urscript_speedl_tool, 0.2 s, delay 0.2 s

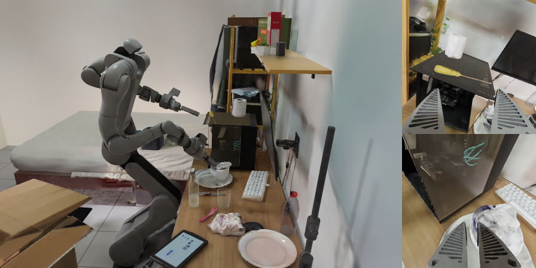R 73 787 1634, 61 71 37, 62 -14 -77, 26. L -22 535 1818, 93 37 -9, 4 -33 -94, 119. Camera 862, 0 34 94, 100 0 0

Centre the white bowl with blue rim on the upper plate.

speedl(in_tool([0.000, 0.001, -0.001, -0.01, -0.02, -0.01]), a=5) # right
rq_move(233) # right
speedl(in_tool([0.000, 0.000, 0.000, 0.00, 0.00, 0.00]), a=5) # left
rq_move(2) # left
